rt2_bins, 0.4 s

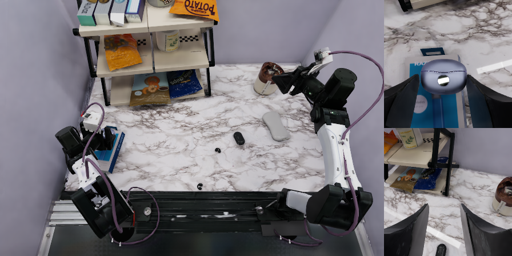R 379 -263 353, 86 51 -5, 49 -84 -23, 44. L 287 396 104, 88 -20 -42, -23 -97 0, 63. Camera -184 54 959, 50 -1 -86, -1 -100 1

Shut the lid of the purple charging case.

0 126 128 130 132 125 128 146 119 143 123 130 131 134 201
